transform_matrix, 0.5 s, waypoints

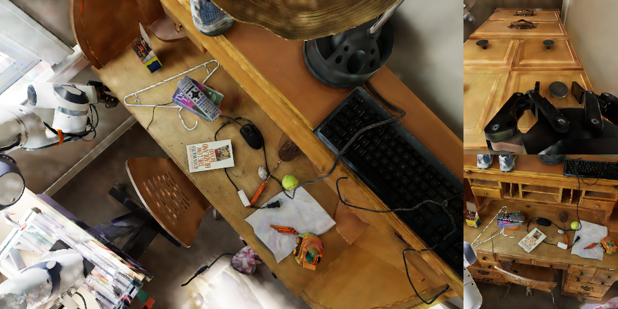R 613 354 58, 46 -10 -88, 21 98 0, 55. Camera 627 -287 1091, 7 5 -100, 58 -81 0
matrix: -0.863 0.214 0.458 0.613 0.188 0.977 -0.104 0.354 -0.470 -0.004 -0.883 0.058; gripper: 0.055

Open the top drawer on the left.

matrix: -0.877 0.206 0.435 0.616 0.185 0.979 -0.090 0.355 -0.444 0.001 -0.896 0.056; gripper: 0.012
